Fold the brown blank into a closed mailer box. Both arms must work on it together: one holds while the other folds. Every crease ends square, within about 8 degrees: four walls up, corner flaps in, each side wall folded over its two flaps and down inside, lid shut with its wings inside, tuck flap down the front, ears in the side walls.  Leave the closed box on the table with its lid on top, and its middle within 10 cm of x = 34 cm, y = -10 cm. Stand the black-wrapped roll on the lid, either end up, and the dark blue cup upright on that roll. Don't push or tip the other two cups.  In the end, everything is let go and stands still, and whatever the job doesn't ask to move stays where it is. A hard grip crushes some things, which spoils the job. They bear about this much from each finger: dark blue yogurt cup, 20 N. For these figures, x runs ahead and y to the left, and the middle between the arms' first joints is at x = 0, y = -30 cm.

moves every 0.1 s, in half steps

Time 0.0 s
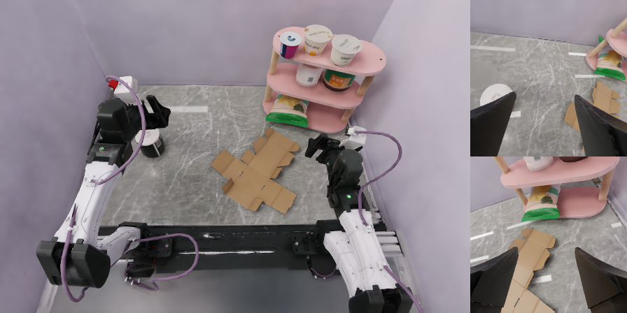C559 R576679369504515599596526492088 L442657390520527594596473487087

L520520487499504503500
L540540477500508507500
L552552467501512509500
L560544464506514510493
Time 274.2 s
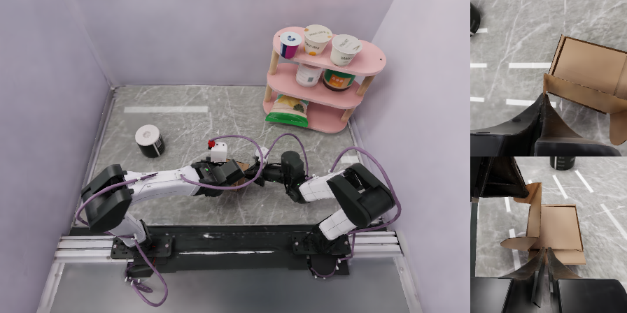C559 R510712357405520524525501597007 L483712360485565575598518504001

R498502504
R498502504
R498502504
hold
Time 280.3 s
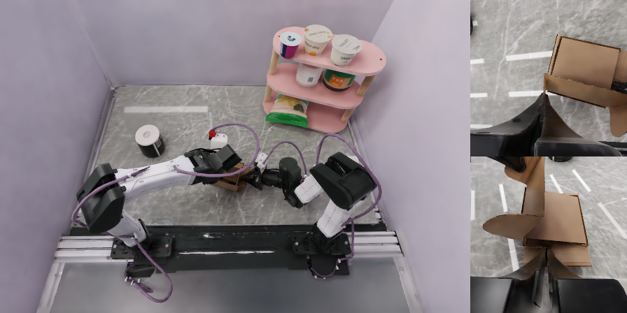C559 R510720356406520527527500596006 L484707362492576565598517492000

L516400554504520483500
L519400564505520482500
L524400570509520480500
L526402578510520479500
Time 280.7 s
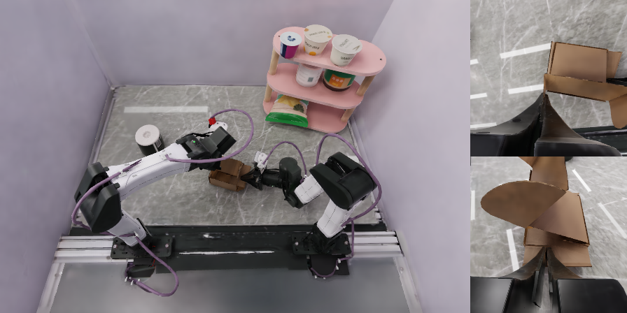C559 R510720356406520527527500596006 L484700366502581559598511482000

L529414583510518479500
L530430588507518481500
L530444588506516484500
L532454587505514485500
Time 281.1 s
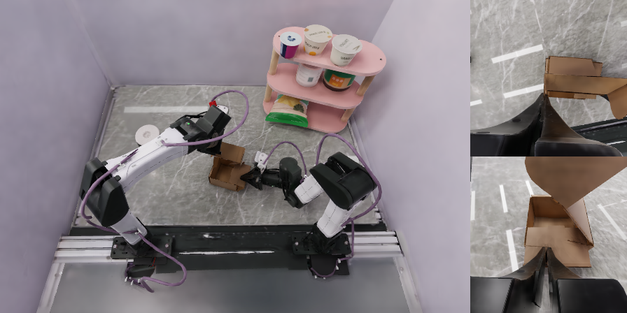C559 R510719356406519526527499596006 L487692376511582556597504475001

L529464583505510490500
R500504500 L529476579503506493500
L526492571
R500504500 L524502563497504499499
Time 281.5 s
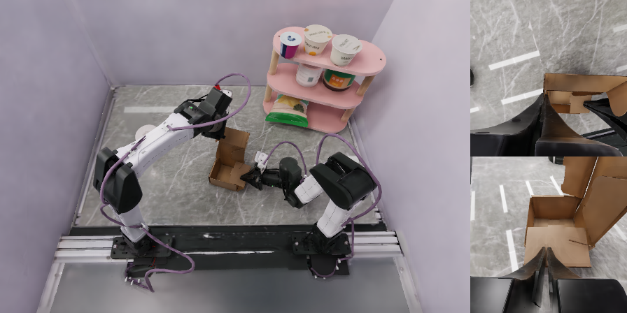C559 R510719356405519526527499596006 L491689389515580558596501474001

L519512556494504502499
R500504500 L517520549489504502499
R501504502 L514524541488504503499
L513524535488504503499
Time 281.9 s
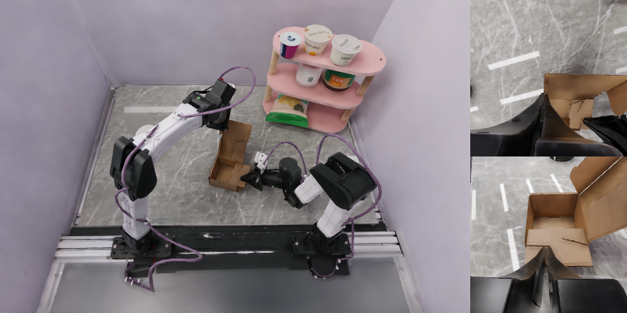C559 R510720356406520526527500596006 L494693399513582556597501475001

R498498504 L515520531489506502499
R498498504 L516518525489508502499
R498496504 L513506513493510500499
R499496506 L515504509493510500499
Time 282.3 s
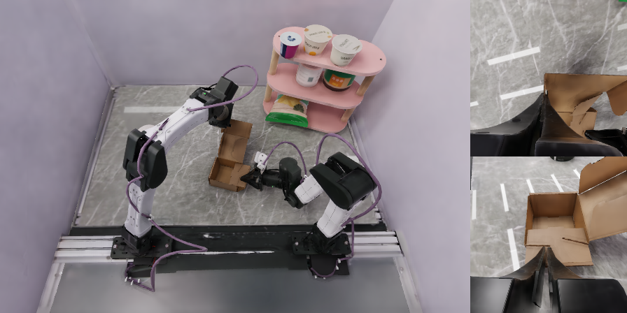C559 R510720356406520526526500596006 L495700405511584552597501477001

R499498506 L515498505496510500499
R499496506 L517498508497510499499
R499496506 L516492506499510498499
R499496506 L515488505501510497499
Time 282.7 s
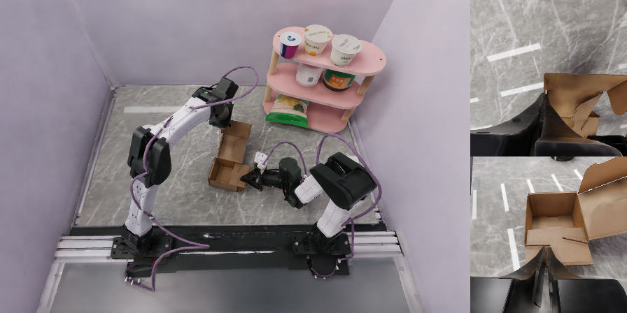C559 R510720356406520526526500596006 L495704408510586550597502478001

R499496506 L517484504501512497500
R499496506 L517484504501510497500
R499496506 L518486505502512496500
R499496506 L519486507502512496500
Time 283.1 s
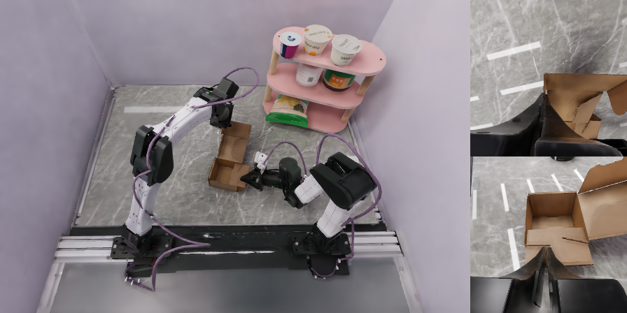C559 R510720356406520526526500597006 L495707408509587548597502478001

R499496506 L519484507502512496500
R499496506 L518480505505510497500
R499496506 L518474503505510497500
R499496506 L517466501507510496500
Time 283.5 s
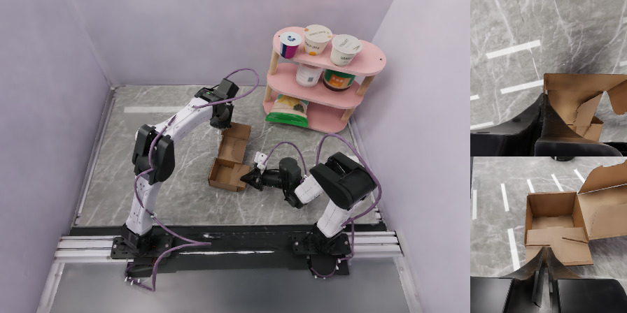C559 R510720356406520526526500597006 L495709409509588547597502477001

R499496506 L517464501507510496500
R499496506 L517464501507510496500
R499496506 L517464501507510496500
R499496506 L517466501507510496500
R499496506 L515470502507508496500
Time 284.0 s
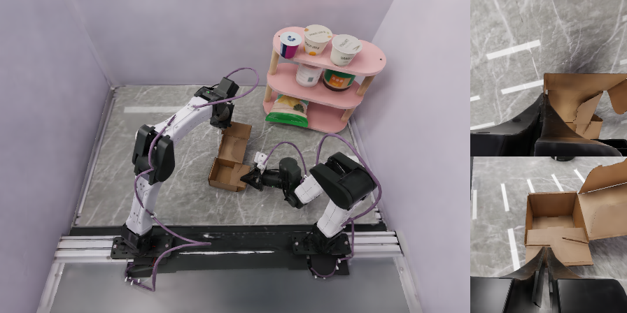C559 R510720356405520525526500597006 L495708409510588547597502475000

R499496506 L514474503507506496500
R500496507 L512478504507504496500
R500496507 L509482504505502497500
R500496507 L507484503
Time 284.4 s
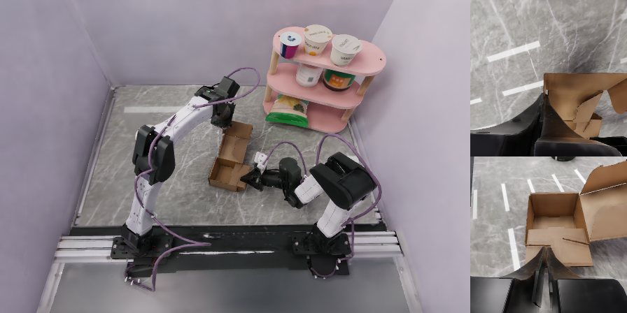C559 R510720356405520525526501597006 L496707409512588547596502473000

R500496507 L505486504
R500496507 L503488505
R500496507 L500490504
R500496507 L500490504
R500496507 L500490504
R500496507 L500490504
R500496507 L500492504
R500496507 L502492503
R500496507 L500492504
R500496507 L500492504
R500496507 L500492504
R500496507 L500494504
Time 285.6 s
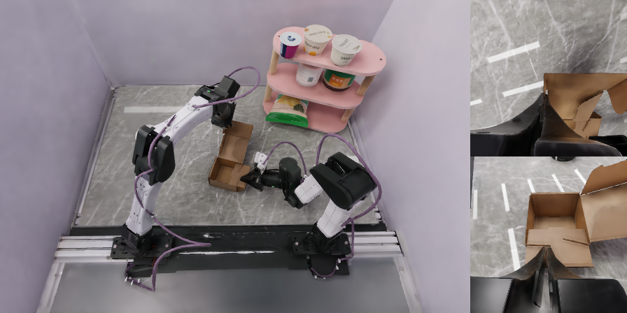C559 R510720356405520525526501597006 L497706408512587547596502472000

R500496507 L500494504
R500496507 L502496506
R500496507 L502496506
R500496507 L500498504
R500496507 L500496504
R500496507 L500496504
R500496507 L500498504
R500496507 L500498504
R500496507 L500498504
R500496507 L500498504
R499482506 L500498504502500499516
R500468504 L500498504502500499516
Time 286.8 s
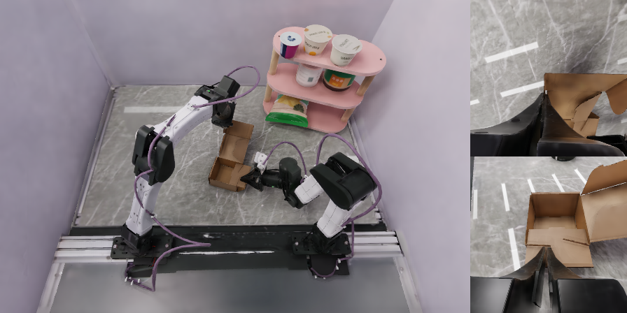C559 R510720355406521525526501597006 L498704410514586549597499474008

R501456502 L499500503503502501521
R499442503505502504500 L487514487495504510509
R495442510509504506500 L480532477488506515506
R491440523516504511500 L478540476486506516500
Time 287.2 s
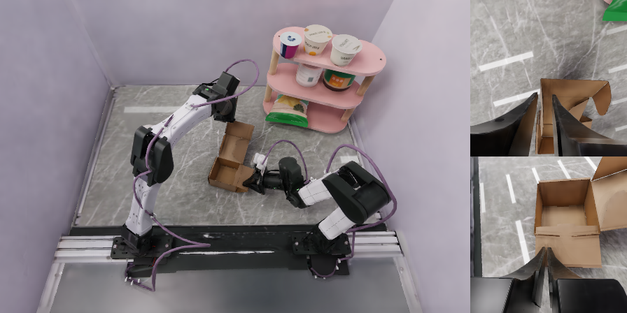C559 R512721351407530522525509596006 L500700412518582554597495475023

R487436532521504515500 L477532475486504516500
R484434539525506517500 L477524472488504515500
R484432541526506519500 L480504468489502512500
R484430541528506518500 L478486466492502510500
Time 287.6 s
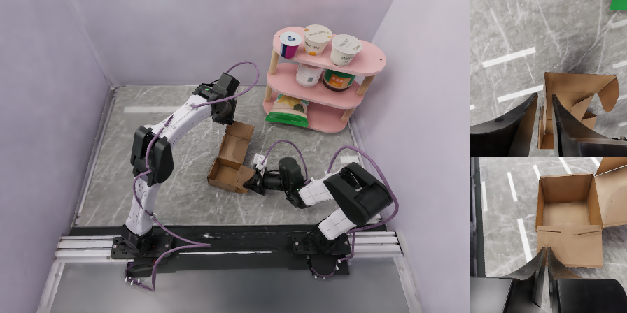C559 R512722350407531521525511596006 L498701409516585550596498474023

R490434533528506518500 L478468462494502509500
R497438525528504518500 L481448460497502507500
R506450513527504516500 L486448466
R517466501523504514500 L491458475
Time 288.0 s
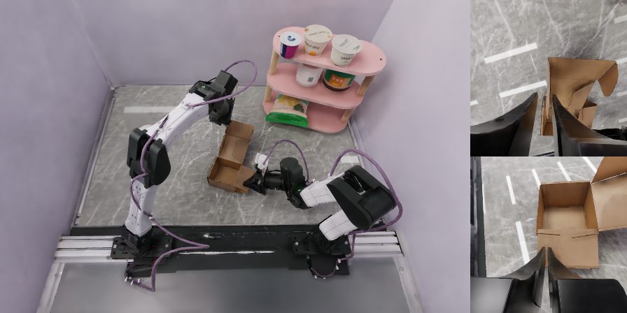C559 R513720349407529522526509596006 L496696405515586549596499473023

R513468501520502513500 L502480458501500497508
R504460514523502514500 L511500439501500490508
R495450525524502515500 L519512414500500481516
R493452526524502515500 L533512410503498475511
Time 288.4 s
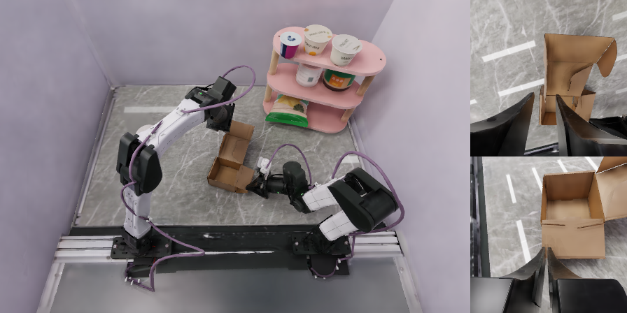C559 R514721347407529522526509596006 L495696395517586547596496473037

R495454525523502514500 L540506432505498471508
R495454525523502514500 L549520443505496466509
R495458522520502513500 L554538447501496461508
R494464516519500511500 L546544454500494467506
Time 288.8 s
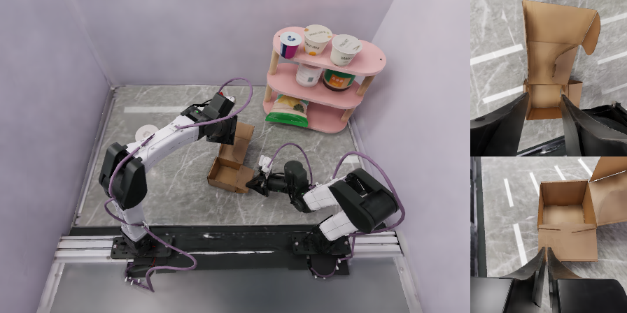C559 R514718349406525525527505596006 L499699385527583549595485474048

R495472510514500507500 L552548455498496463507
R495480508510500505500 L556540464501496461507
R498488504507500503500 L551540465501496461505
R499496503 L543528475501496468500
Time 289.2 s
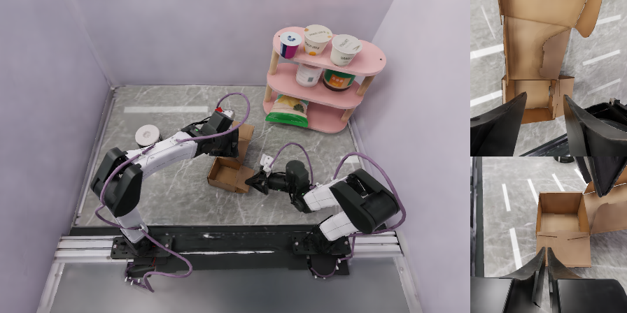C559 R514715350406521526527501596006 L503706378537579548593472476055

L542520480502498473507
R500504500 L540514484503498475507
R502506499 L533518481502498477505
R502506499 L528520480500498481500
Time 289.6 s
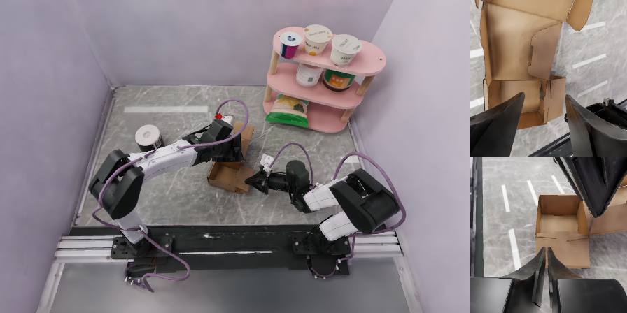C559 R514715350405520526527501596006 L507709375543575550590464477061

R502506499 L524516482499500484500
R502506499 L524514485499500484500
R502506499 L520514483500500486500
R502506499 L519516481499500487500
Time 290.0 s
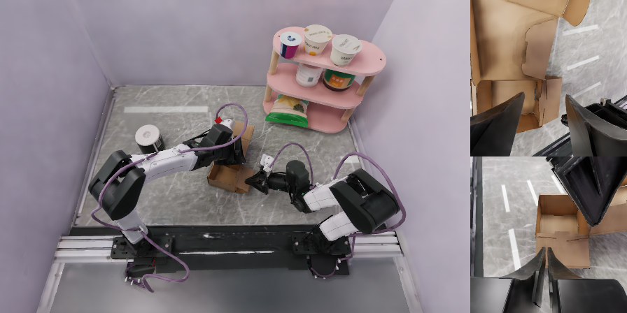C559 R514715350406520526527500596006 L508711374547573550588459478061

R502506499 L519516481499500487500
R502506499 L516510488498502489500
R500504500 L512508490499502491500
L511506491
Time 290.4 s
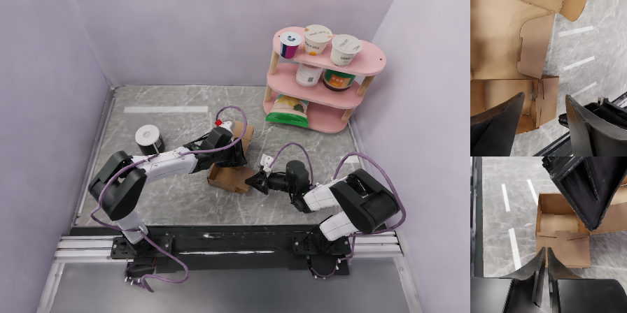C559 R514715350406520526527501596006 L510711373549571551587456478061

L508508490
L505510490
L505510490
L504510491
